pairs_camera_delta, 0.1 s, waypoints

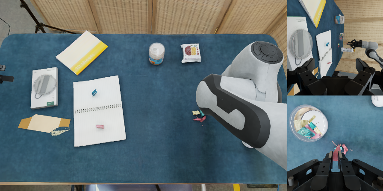R 269 21 737, -1 36 93, 9 93 -36, 10. L -521 -83 754, 97 9 23, 25 -36 -90, 85. Camera 824, -1 -37 -93

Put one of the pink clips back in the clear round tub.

R: position x=+43 y=-47 z=+18 rotation rx=-1.0 ry=+5.8 rz=+13.1 grip=-10 | L: position x=+0 y=+0 z=-1 rotation rx=+0.0 ry=-0.3 rz=-0.2 grip=-1
